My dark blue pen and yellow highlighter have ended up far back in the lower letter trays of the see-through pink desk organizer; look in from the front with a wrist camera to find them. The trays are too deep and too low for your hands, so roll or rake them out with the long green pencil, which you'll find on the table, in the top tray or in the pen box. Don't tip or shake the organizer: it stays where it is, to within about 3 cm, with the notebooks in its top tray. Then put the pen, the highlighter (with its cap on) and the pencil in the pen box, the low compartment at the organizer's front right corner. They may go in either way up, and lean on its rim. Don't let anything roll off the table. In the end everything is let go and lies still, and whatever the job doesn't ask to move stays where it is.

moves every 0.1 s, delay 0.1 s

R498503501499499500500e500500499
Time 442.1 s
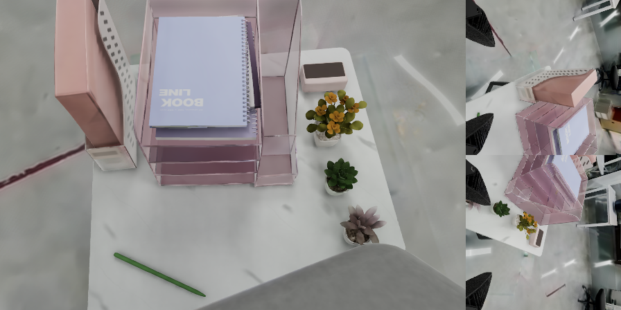C566 R615629295461557572588501547092e612642198 L394631270521559578597501474093e417641175

R493513504498496499500e499500498
R486527508496492499500e496500495
R475541510494489500500e495501492
R464552511494485501500e493500490
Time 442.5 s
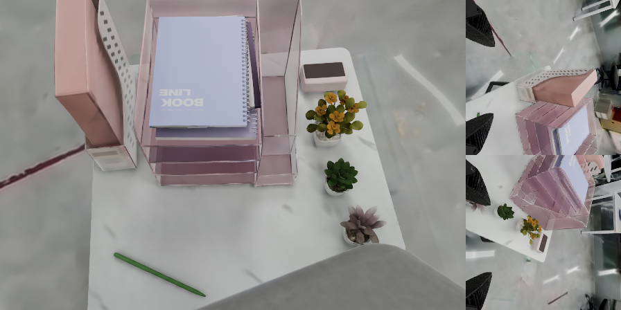C566 R610639298455561566583501555092e610643196 L394631270521559578597501474093e417641175

R452559509495483503500e491500488
R442564505495482505500e490500486
R430565499496482508500e490499485
R420562492498484512500e488498482
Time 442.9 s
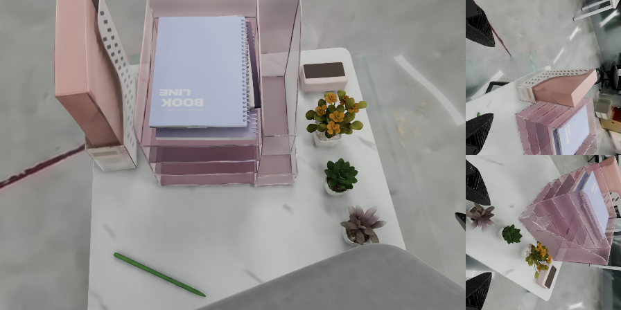C566 R591660301440561552569506573092e607643192 L394631270521559578597501474093e417641175

R413555483499486515500e486498480
R411547476499489517500e486497480
R412536471499492518500e487495480
R417526467499495519500e487494481
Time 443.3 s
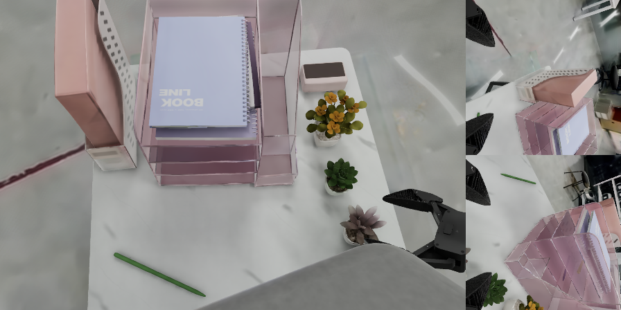C566 R556679295420546540552517584092e603642184 L394631270521559578597501474093e417641175

R427517467498498519500e487494482
R438511469497501517500e489494484
R451505475497502514500e491494486
R465502479497502511500e493495490
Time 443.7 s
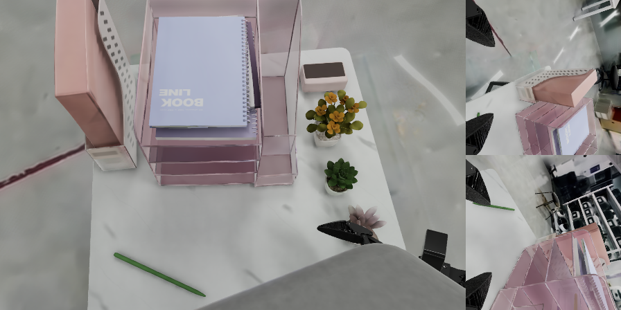C566 R529684283411525539545530584092e598639178 L394631270521559578597501474093e417641175

R480501487498502506500e496497494
R492502494e498499497
R498501498
hold
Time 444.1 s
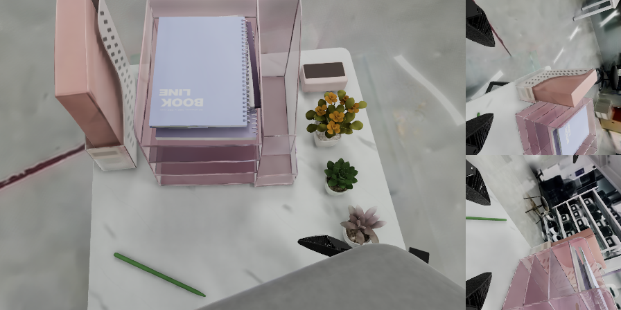C566 R522685279410519540544535582092e597638175 L394631270521559578597501474093e417641175

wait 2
R497504501e500502502
R489514504502501498500e499506507
R478525507504501496500e499511513
R467534505504500495500e499514518
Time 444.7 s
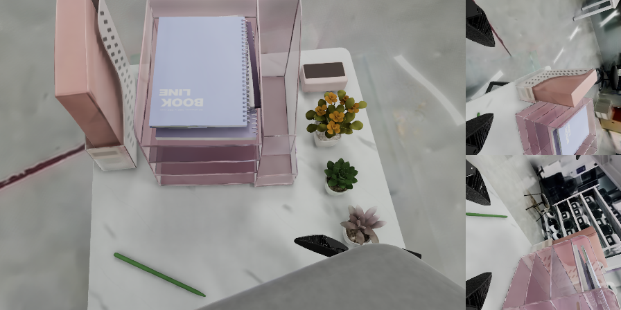C566 R519689280411520542546532582092e596640177 L394631270521559578597501474093e417641175

R458538501506499494500e499516522
R452538493508498493500e499516524
R449535485509496493500e499515525
R450530477510494494500e499514526
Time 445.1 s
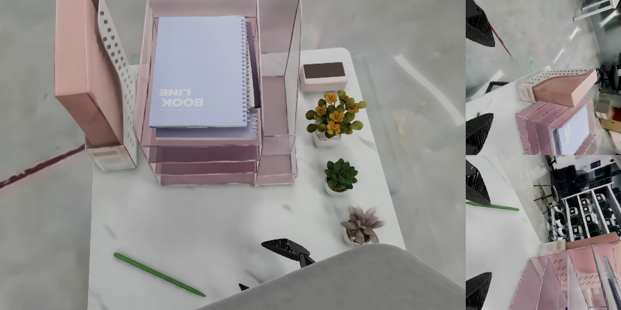C566 R503704280414524544549518585092e595646186 L394631270521559578597501474093e417641175

R455525473510493495500e499512525
R463520470509493496500e500510521
R474514474507494498500e500507517
R485509483504496499500e500504511
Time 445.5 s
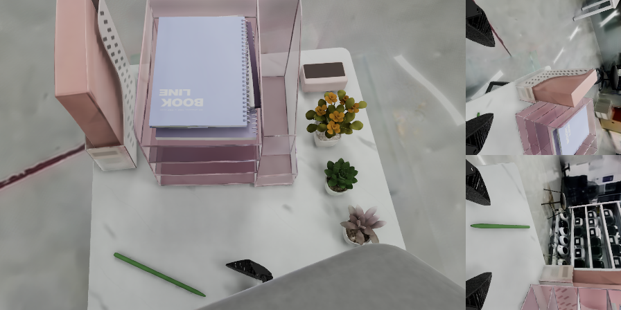C566 R486712269412523541543503590092e595650194 L394631270521559578597501474093e417641175

R495505494e500502505
hold
hold
hold
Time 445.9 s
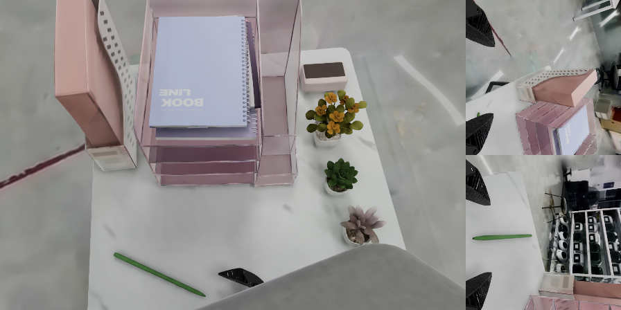C566 R484714266411522539541501591092e594651196 L394631270521559578597501474093e417641175

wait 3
R496503501500500500494
R493506503500500500494
R490507504500500500488
R491507504500500500488
R494504502500500500488
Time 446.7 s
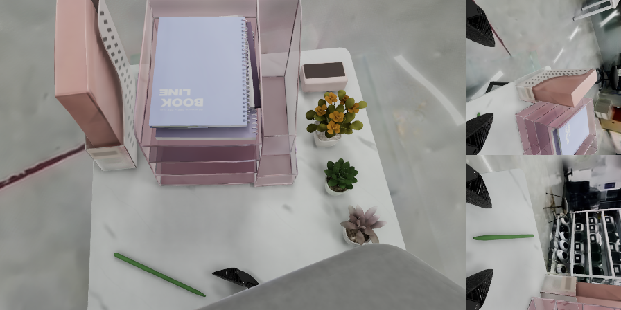C566 R481717267411523539540500591083e592653198 L394631270521559578597501474093e417641175

R495504502500500500488
R495506502500500500488
R495505502500500500488e499503510
R496505502500500500488e500503511
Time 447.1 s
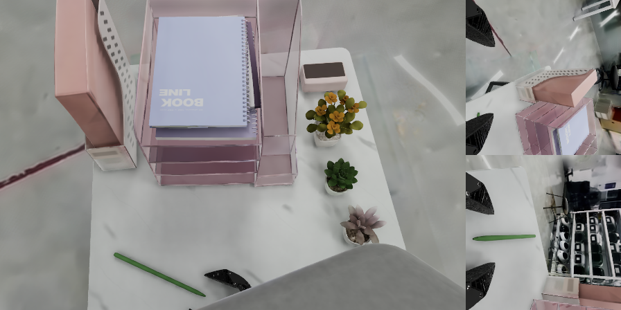C566 R479719268411523539541500591068e589654200 L394631270521559578597501474093e417641175

R497505501500499500488
R498505501500500500488
R497502501500500501488
R497502500500500501488
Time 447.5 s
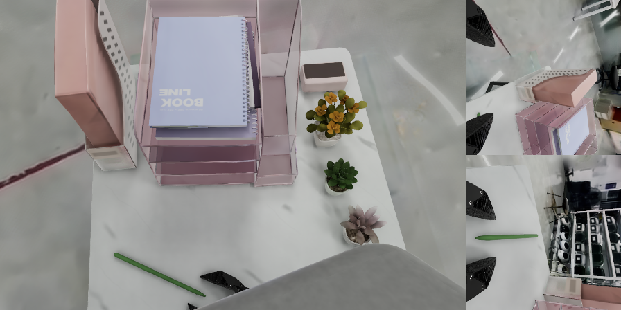C566 R479721268411523539540500592051e589655203 L394631270521559578597501474093e417641175

R499501500500500500488
R499500500500500500488e503500503
R500500500500500500488
R500500500500500500488
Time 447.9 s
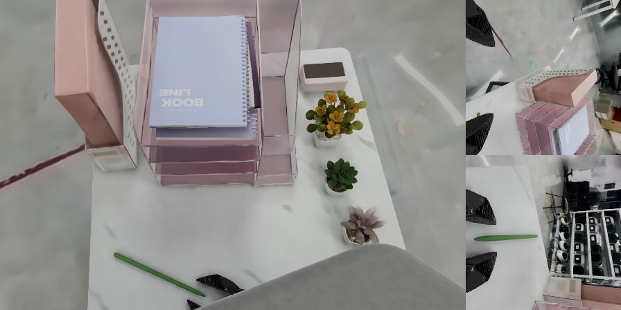C566 R478721268411522539540500592038e589655203 L394631270521559578597501474093e417641175

R500500500499500500488
R500500500499500500488
R500500501500500500488
R500500501500500500488
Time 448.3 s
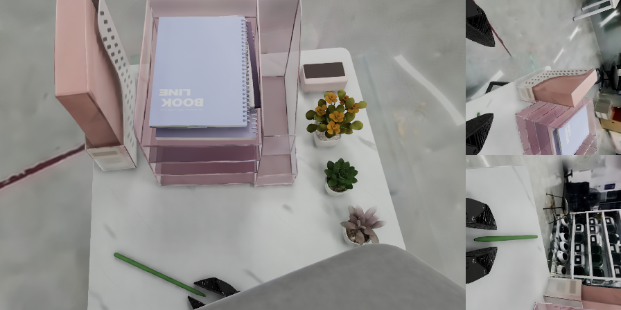C566 R478721268411522539540500592023e589655204 L394631270521559578597501474093e417641175

R500500500500500500488
R500500500500500500490
R500500500500500500492
R500500500500500500494
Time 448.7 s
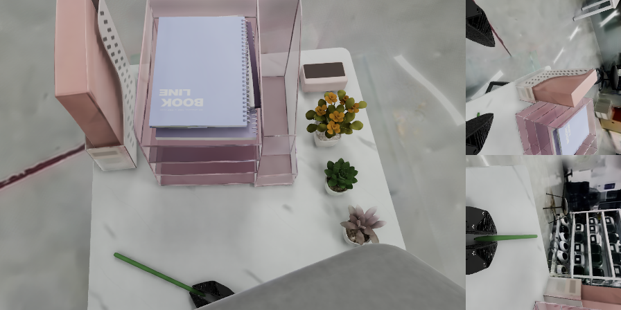C566 R478721268411522539540500592009e589655204 L394631270521559578597501474093e417641175

R500500500500500500495
R500500500500500500495
R500500500500500500495
R500495500500500500504
R500489500
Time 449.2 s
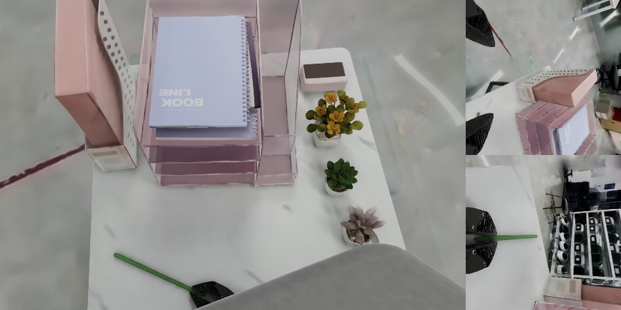C566 R478721268411523539540500592008e590655203 L394631270521559578597501474093e417641175

R500485499
R500484500
R500490500
R500495501
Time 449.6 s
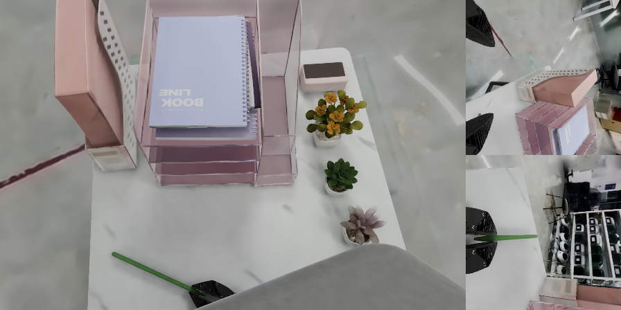C566 R478716268411523539540500592008e592654202 L394631270521559578597501474093e417641175

R500499500
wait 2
R501498502500502500500e501499498
R505495506501505500500e503498496
R511491508502509501500e507496494
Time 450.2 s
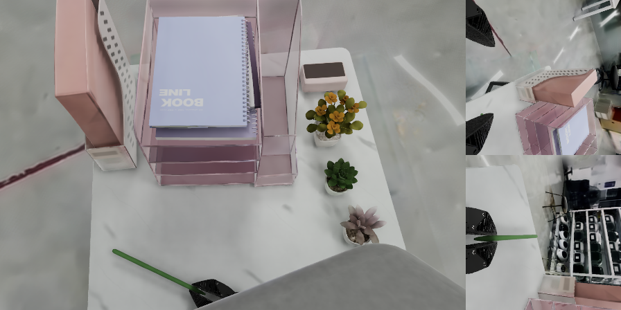C566 R479715269412522541542500591008e593653201 L394631270521559578597501474093e417641175

R517487510502513501500e510494491
R521484510501516501500e512492489
R526481510501518502500e514490488
R530480507501519502500e514490488
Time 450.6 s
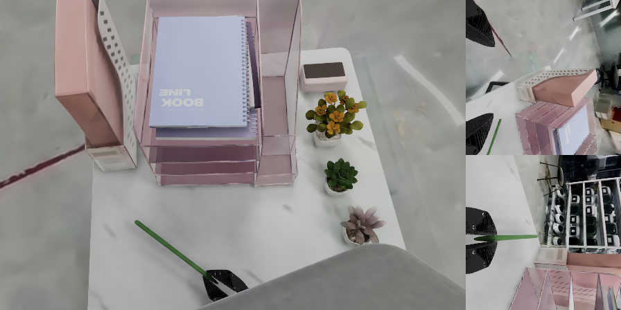C566 R489709277425520563564498577008e598650197 L394631270521559578597501474093e417641175

R533480505500519502500e514489488
R533481503500518502500e514489489
R533483501500517501500e512490491
R528486498499514501500e510491492
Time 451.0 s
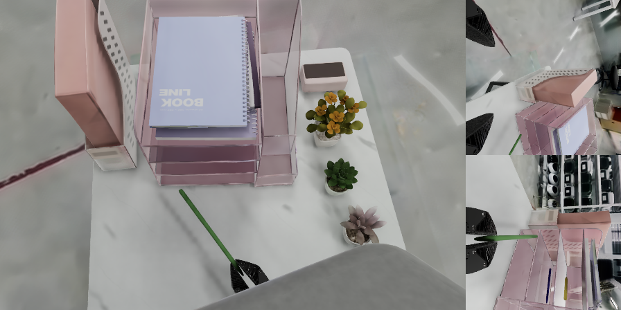C566 R504701280446518582583498555008e603646194 L394631270521559578597501474093e417641175

R521490497499510502500e508493494
R512494497499506501500e504496497
R504498498e502498498
hold
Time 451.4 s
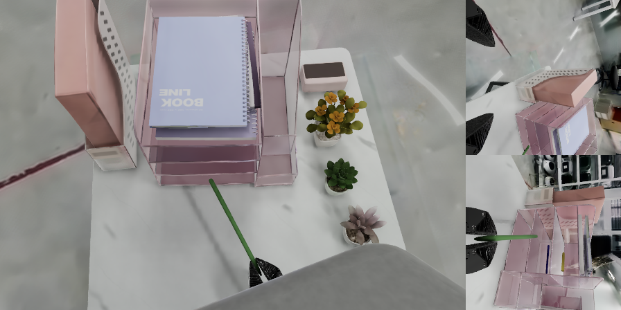C566 R510698280454518587589500546008e606644192 L394631270521559578597501474093e417641175

hold
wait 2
R500496504500501500506
R501492509500502500500
R503490512501503501500
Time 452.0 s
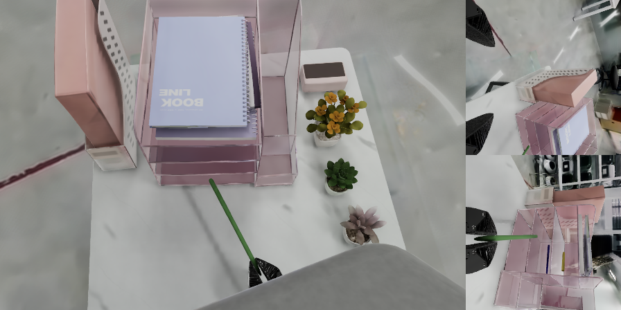C566 R510698280455519587589500546008e606644192 L394631270521559578597501474093e417641175

R503491512501503501500
R502491512
R502489514501503500500
R503489514501503500500
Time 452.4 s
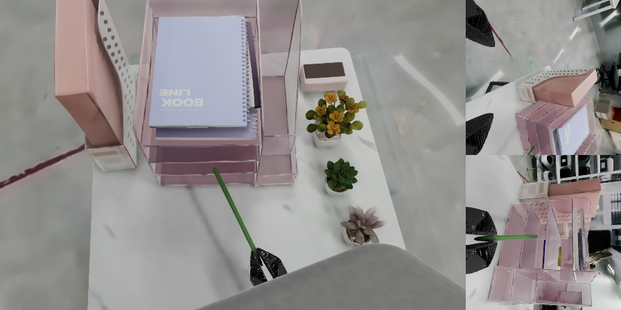C566 R511694285458518589590500543008e606644192 L394631270521559578597501474093e417641175

R502490512
R502490512501502501500
R503490512501503500500
R503490513501503500500
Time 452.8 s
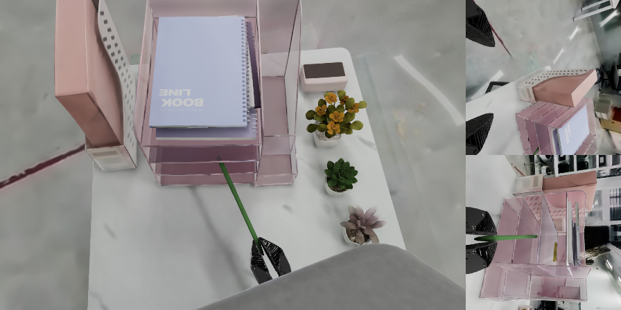C566 R512691289461518590592500540008e605644192 L394631270521559578597501474093e417641175

R502489514502503501500
R502491513501503500500
R502490512501503500500
R503488513501503501500
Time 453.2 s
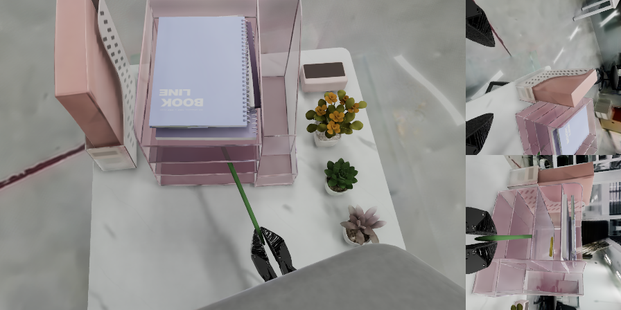C566 R512688293464517592593500536008e604645193 L394631270521559578597501474093e417641175

R503489513
R502492509
R501496504
R500499502
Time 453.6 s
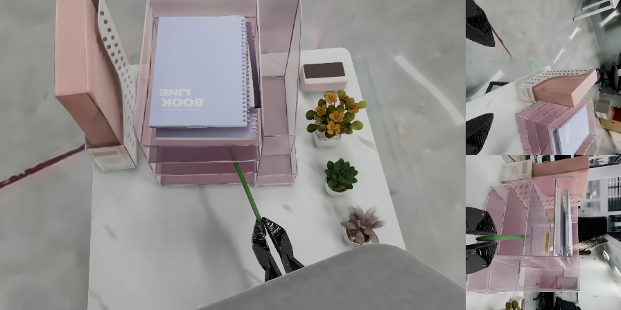C566 R513685297466516593594500534008e604646194 L394631270521559578597501474093e417641175

hold
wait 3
R501503505500503500500e495504503
R501511516500508500500e485512511
R498520529499512501500e472521523
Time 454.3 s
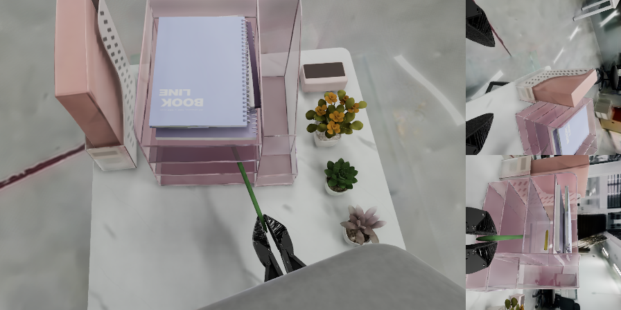C566 R514686299470516594595500531008e601647196 L394631270521559578597501474093e417641175

R493524540499516502500e461527535
R487521546499518501500e453527546
R479514547500517500500e449522553
R475504545501515499500e449514555
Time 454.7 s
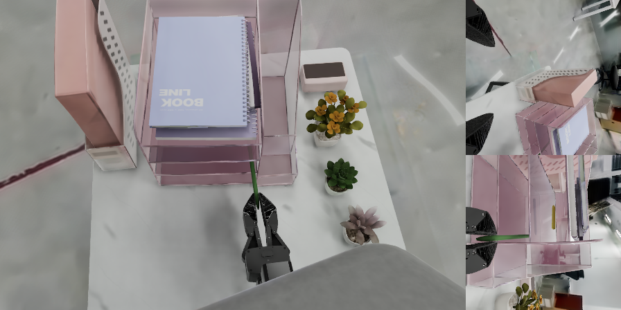C566 R512695315494518598600502506008e586656209 L394631270521559578597501474093e417641175

R473495539502512499500e454506551
R477491530502509498500e463501541
R485492518502505498500e477499526
R493497507e491499511
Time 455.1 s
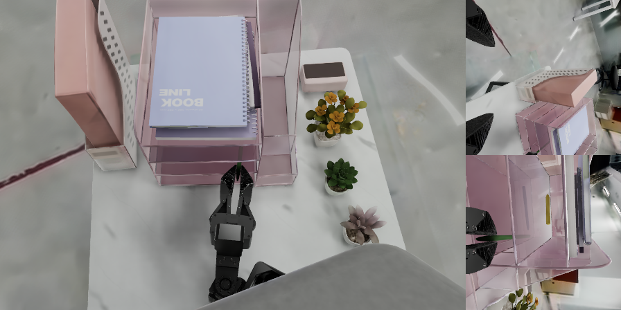C566 R503694329512516598599501488008e569659226 L394631270521559578597501474093e417641175

R498501501
hold
hold
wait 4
R501502505500500500490
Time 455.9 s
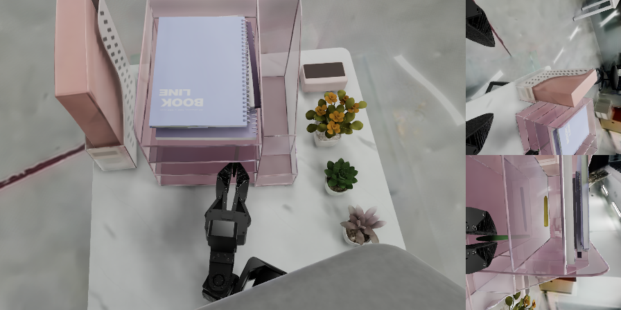C566 R502694330512515598599500488008e566659229 L394631270521559578597501474093e417641175

R501504511
R503504515
R503504515e503497519
R503504515e504497521
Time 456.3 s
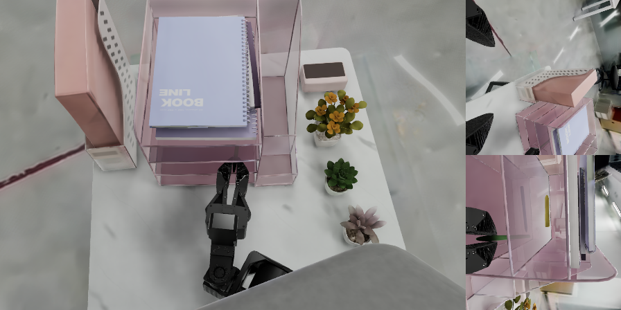C566 R502696334512516598599500487008e565659231 L394631270521559578597501474093e417641175

R501502515
R502502510500499500492
R502503510
R503503513
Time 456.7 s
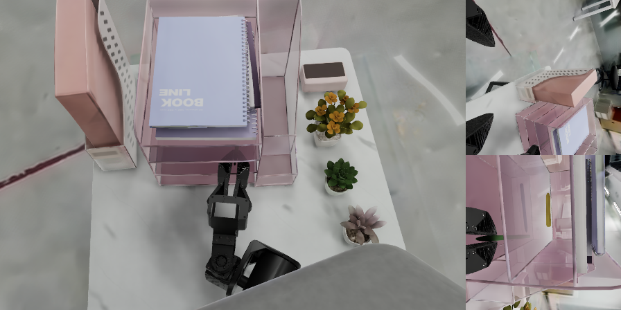C566 R502697339511516598599500488008e565658237 L394631270521559578597501474093e417641175

R504504515e500495517
R503504515e501495519
R502502516501498499493
R502504514
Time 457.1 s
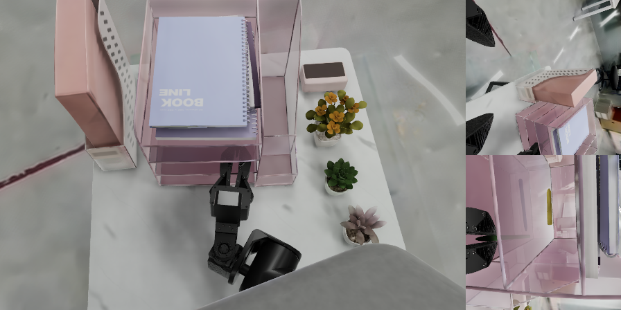C566 R503699345511516598599501488008e564656242 L394631270521559578597501474093e417641175

R502503509
R502502510
R502502514e497495514
R504501516e497494516
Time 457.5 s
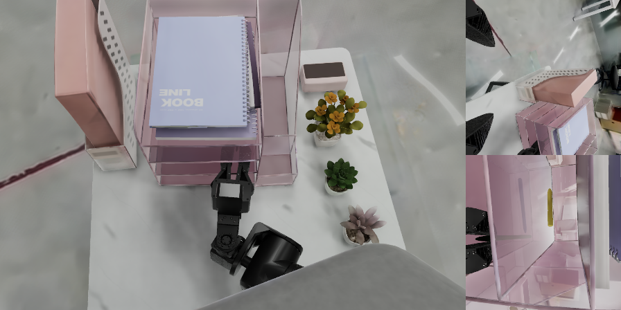C566 R504700350511517598599501489008e563655245 L394631270521559578597501474093e417641175

R502500516
R501500510
R499500498500497500493
R497500490500494500493
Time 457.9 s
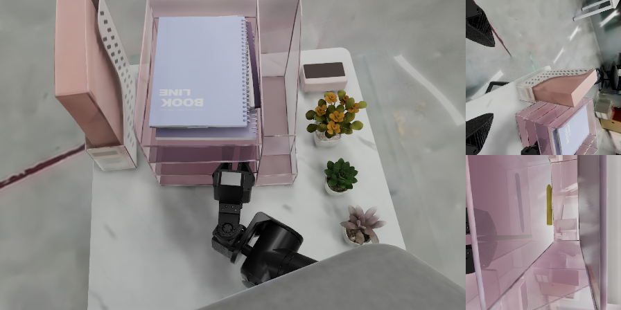C566 R504700354510516598600500490008e562654249 L394631270521559578597501474093e417641175

R496502485499493500493e523501500
R495501487499493500493e520499502
R494498488501492499493
R494499487500492500493
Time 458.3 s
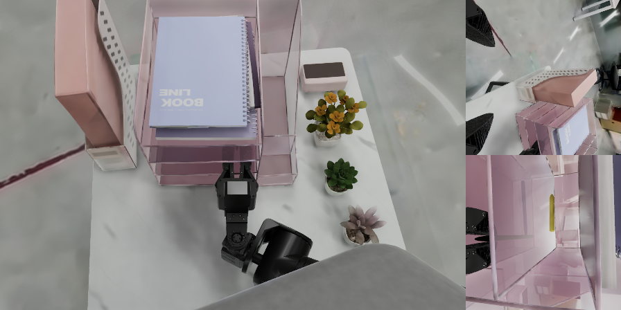C566 R502700348499516599600500501008e571654248 L394631270521559578597501474093e417641175

R494501485499492500493
R496501488500494500493
R497501487500494500493
R497500485499493500493
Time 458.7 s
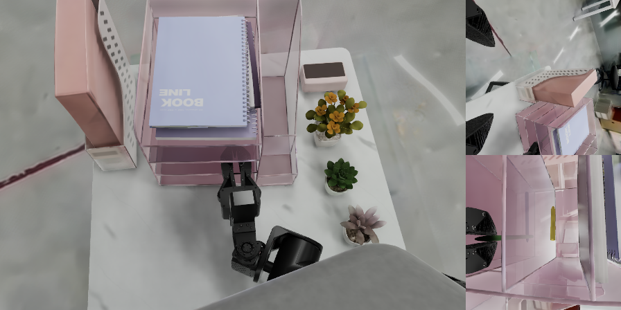C566 R500700343490516598599500510008e577654248 L394631270521559578597501474093e417641175

R498500485499493500493
R498500486499494500493
R499501491500496500493
R500501491500495500493
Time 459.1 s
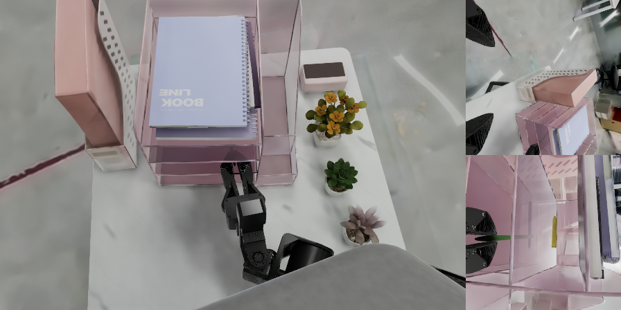C566 R500700339482517597598500518008e583653247 L394631270521559578597501474093e417641175

R500501490500494500493
R501501490499494500493
R500500490499494500493e514495502
R501500491500495499493
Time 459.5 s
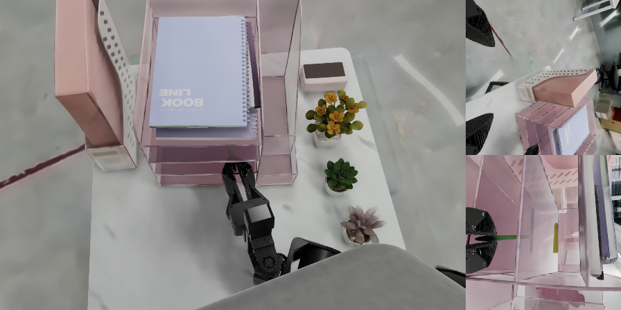C566 R500700335475518595597501526008e588652246 L394631270521559578597501474093e417641175

R500499493500496500493
R500498494500495500493
R501499494500494500493
R503500495500495500493
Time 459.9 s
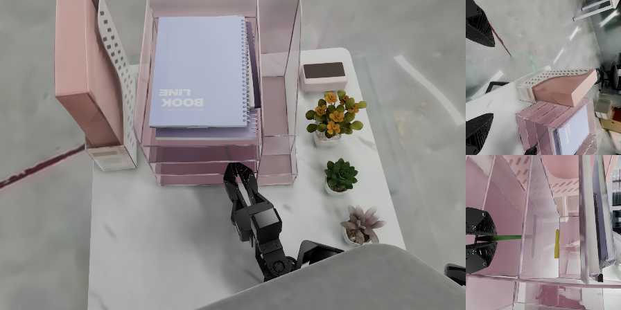C566 R500700333468518593595500532008e592651247 L394631270521559578597501474093e417641175

R502499495500496500493
R501499496500496500493
R501499497500496500493
R501499497500496500493
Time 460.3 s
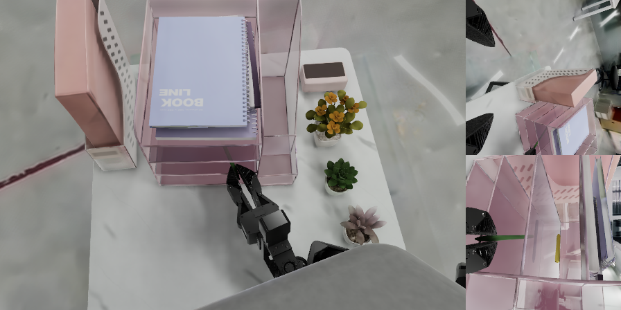C566 R501700331462518591592500539008e596649247 L394631270521559578597501474093e417641175

R501498498
R501498498500498500493
R500499497500497500493
R501500497500496500493
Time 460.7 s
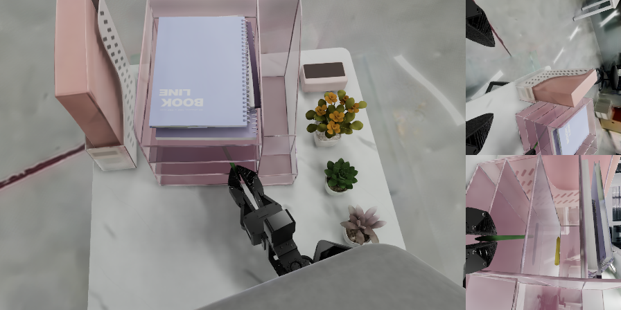C566 R501700330459518589591500542008e598648247 L394631270521559578597501474093e417641175

R501499498500496500493
R502498498500497500493
R501498497500497500493
R501499497499497500493
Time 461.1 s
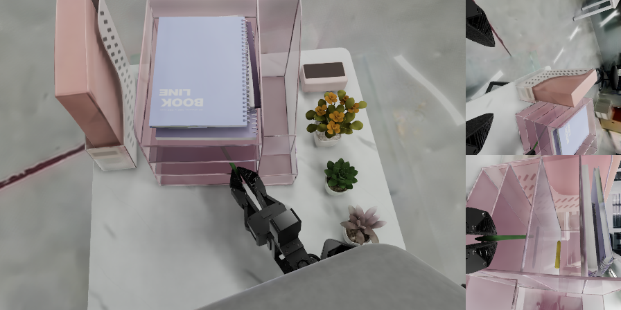C566 R502700329454519587588500547008e601647247 L394631270521559578597501474093e417641175

R501499498500497500493
R501499498500496500493
R501499498500497500493
R501499499500496500493
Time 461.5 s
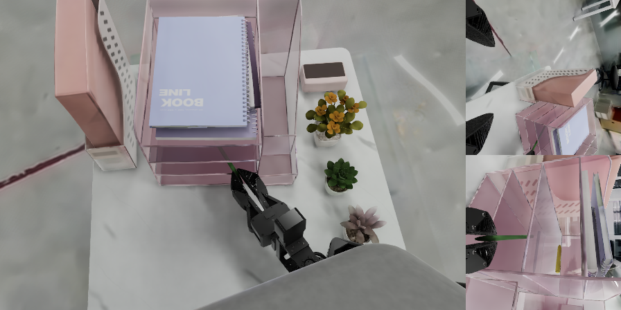C566 R502700328451519585586500550008e603646248 L394631270521559578597501474093e417641175

R497499498500494500493
hold
hold
hold
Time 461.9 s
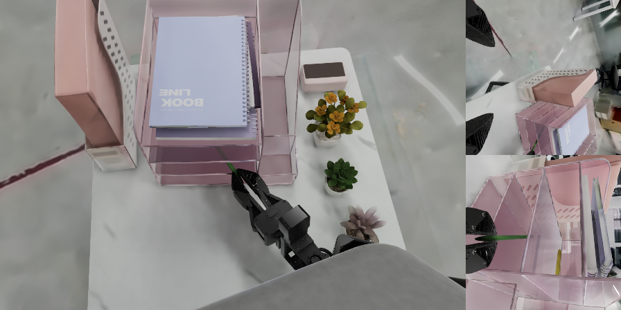C566 R501700328446519582584500555008e604645248 L394631270521559578597501474093e417641175

hold
R499499501500502501493e497502499
R496498505501508501493e487509496
R492498508501515501493e473517492
R491497508501521501493e463522488
